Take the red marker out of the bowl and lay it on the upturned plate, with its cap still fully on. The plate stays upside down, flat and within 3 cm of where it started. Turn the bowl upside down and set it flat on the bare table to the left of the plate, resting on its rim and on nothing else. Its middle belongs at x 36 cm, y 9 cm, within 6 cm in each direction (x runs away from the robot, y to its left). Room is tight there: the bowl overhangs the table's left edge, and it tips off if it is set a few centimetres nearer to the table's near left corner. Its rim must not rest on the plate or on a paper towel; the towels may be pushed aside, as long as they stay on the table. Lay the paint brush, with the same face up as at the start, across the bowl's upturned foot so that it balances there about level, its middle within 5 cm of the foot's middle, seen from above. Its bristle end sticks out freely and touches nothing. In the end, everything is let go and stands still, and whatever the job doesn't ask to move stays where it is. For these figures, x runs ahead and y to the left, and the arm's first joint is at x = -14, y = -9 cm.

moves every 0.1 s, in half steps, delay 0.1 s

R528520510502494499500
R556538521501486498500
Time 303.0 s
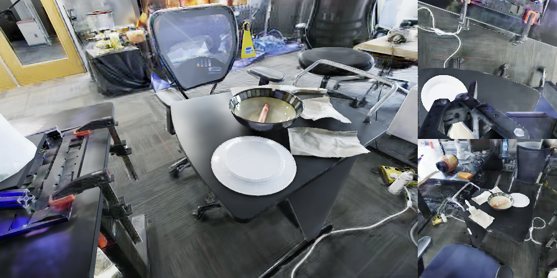C538 R459505352488599494443498582088e362405309

R598564536503476497491
R628584545503470497491
R649596552503466497487
R660602553501464498494
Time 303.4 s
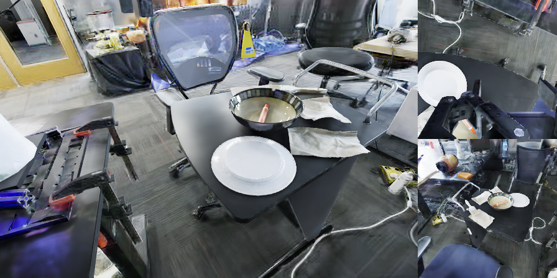C538 R469513356492600496435497576079e373402314

R665606555501464498490
R666606555501462498494
R669604556503462497490
R669604556503462495494
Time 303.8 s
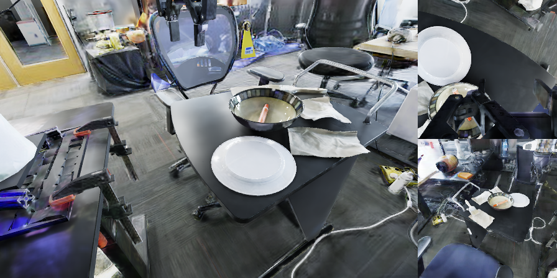C538 R489527363494600497423497564067e399400325

R668602559505464494490
R666604561505464494495
R667604563507464494490
R669604563507464494495
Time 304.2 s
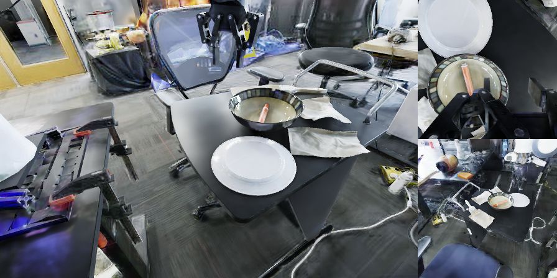C538 R510541370497600497413499549056e422408336

R645608553507470496492
R622612545507476496500
R582602532508484498500
R555588523506492498500
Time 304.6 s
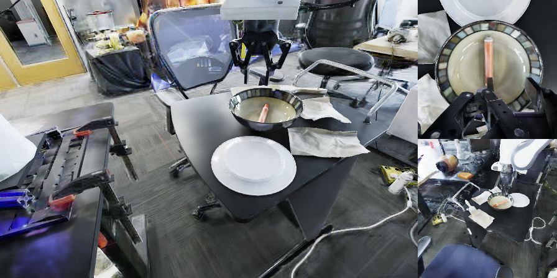C538 R527557376499600497407500536048e439420343

R536554516506496498500
R527524515505498496500
R522502512505498496500
R518494511505498496500
